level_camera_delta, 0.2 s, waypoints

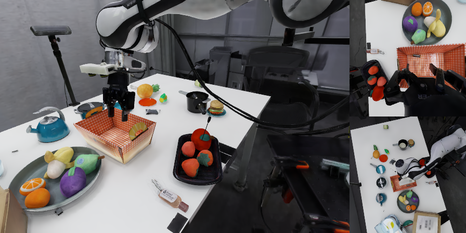R -204 317 561, -10 95 -29, -81 9 58, 70. Camera 459, -1 49 87, 100 2 0

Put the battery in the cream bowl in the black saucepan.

R485537491499505503499
